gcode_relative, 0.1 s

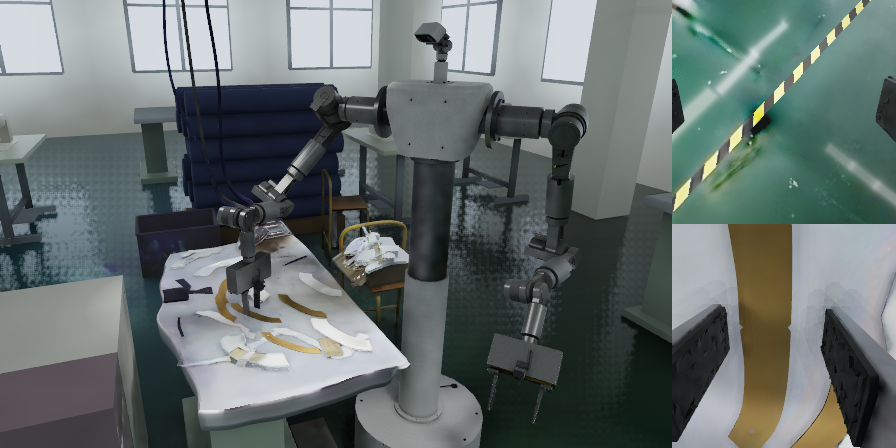R 464 -442 33, 0 0 -100, 100 -6 0, 43. L 538 419 25, 71 -1 -70, 0 -100 1, 94. Base. Head -50 50. Camera 1618 549 877, -81 -47 -34, -50 87 0

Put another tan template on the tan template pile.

T1 G91 G1 X-0.4 Y0.0 Z-1.1 A0.0 B0.0 C0.0 S43.5
